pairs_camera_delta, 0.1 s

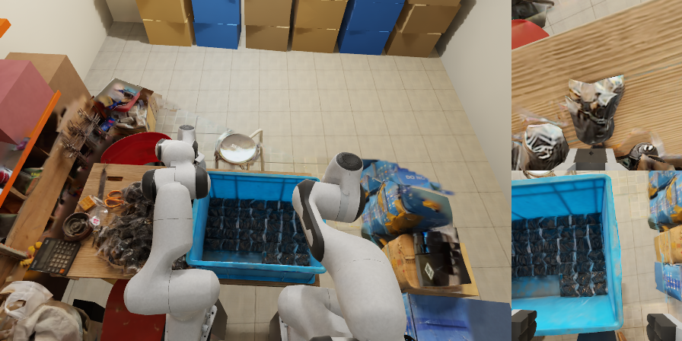R 229 125 994, -5 53 85, 99 16 -4, 78. L -359 19 1520, -15 77 62, 94 31 -16, 0. Camera 1382, 3 -53 -85

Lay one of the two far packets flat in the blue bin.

L: position x=+1 y=+7 z=+11 rotation rx=-2.6 ry=-0.5 rz=+0.3 grip=+41
